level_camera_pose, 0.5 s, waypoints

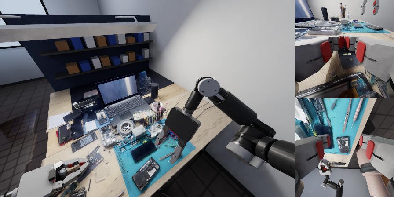R 96 593 258, -33 91 -27, 60 -1 -80, 104. L -355 669 228, 79 28 54, 56 3 -83, 12. Base. Camera 691, 0 62 78, 100 0 0
R524648315467591473560499420104 L411667307579528554556503417012 B500500500

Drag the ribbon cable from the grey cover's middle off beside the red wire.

R524648315467591474560499420106 L414667306579528555556503417012
